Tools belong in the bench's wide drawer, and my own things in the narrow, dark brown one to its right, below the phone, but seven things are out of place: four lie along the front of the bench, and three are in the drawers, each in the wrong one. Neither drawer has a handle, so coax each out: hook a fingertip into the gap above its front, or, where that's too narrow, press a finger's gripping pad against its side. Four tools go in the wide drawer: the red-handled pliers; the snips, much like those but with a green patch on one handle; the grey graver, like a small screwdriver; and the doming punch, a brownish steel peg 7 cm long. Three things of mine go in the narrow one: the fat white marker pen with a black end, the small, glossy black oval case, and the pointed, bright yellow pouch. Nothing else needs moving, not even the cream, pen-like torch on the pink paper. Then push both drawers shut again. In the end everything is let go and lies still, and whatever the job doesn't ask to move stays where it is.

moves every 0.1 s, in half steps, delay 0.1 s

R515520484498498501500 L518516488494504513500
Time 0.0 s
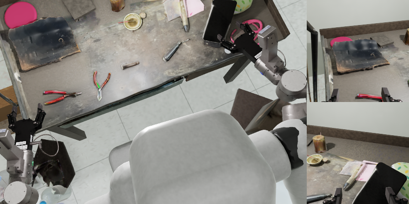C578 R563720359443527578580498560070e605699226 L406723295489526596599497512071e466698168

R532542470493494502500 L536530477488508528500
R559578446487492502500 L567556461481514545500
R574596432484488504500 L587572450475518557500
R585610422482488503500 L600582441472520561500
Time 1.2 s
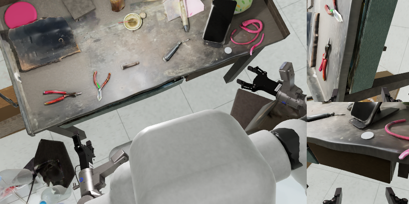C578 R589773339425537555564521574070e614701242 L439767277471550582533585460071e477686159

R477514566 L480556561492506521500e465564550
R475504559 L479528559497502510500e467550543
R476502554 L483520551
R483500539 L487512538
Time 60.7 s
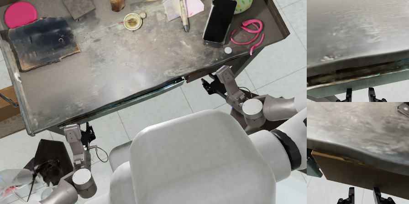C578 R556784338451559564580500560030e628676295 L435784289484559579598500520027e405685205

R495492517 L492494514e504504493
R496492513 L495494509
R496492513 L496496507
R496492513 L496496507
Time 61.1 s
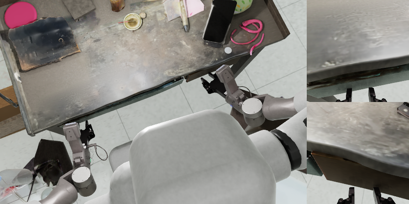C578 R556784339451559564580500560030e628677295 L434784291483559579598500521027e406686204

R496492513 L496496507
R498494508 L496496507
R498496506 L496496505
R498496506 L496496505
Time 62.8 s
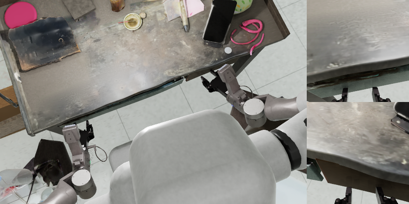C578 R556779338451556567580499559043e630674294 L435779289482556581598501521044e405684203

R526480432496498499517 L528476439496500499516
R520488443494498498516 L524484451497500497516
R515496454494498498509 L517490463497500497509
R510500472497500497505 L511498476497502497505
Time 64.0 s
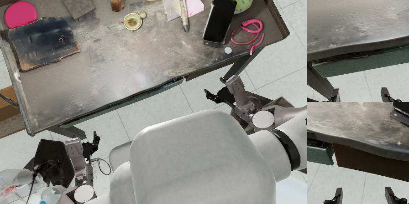C578 R561774327451557566580500560068e634669292 L439774278484557580598500520070e404679198

hold
hold
hold
hold
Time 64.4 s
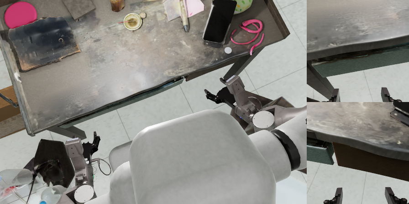C578 R561774327451558566580500560068e634669292 L439774278484557580598500520070e404679198

hold
hold
hold
hold
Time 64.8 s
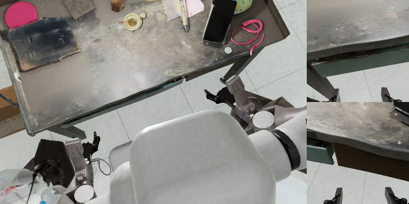C578 R561774327451558566580500560068e634669292 L439774278484557580598500520070e404679198

hold
hold
hold
hold
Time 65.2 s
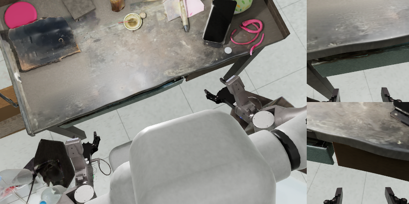C578 R561774327451558566580500560068e634669292 L440774278484557580598500520070e404679198

done
